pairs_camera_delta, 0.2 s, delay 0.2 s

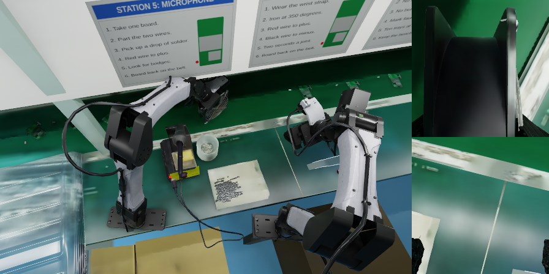R 302 -20 720, -24 -2 97, 90 -38 22, 94. L 29 -143 866, 39 10 91, 65 67 -35, 41. Camera 824, 0 -48 -88

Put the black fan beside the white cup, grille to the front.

R: position x=+0 y=+0 z=+0 rotation rx=+0.0 ry=+0.1 rz=-0.1 grip=+1 | L: position x=+56 y=+45 z=-11 rotation rx=-2.5 ry=+4.4 rz=+12.2 grip=-7
